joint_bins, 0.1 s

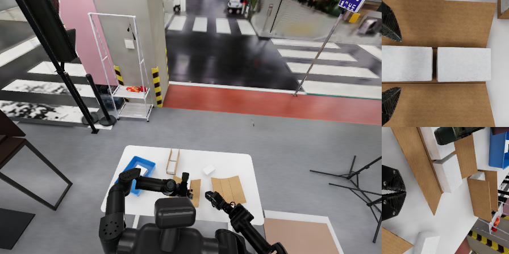R joints 12 -60 20 -121 -24 19 11, 407 -176 74, 59 56 -58, 77 -59 22, 0. L joints -75 24 -103 -105 144 3 75, 367 -11 51, 17 0 -99, -2 -100 0, 73. Camera -95 -68 1330, 68 5 -73, 10 -99 3

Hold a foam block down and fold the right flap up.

121 137 136 139 136 125 130 0 126 135 123 118 106 128 119 89
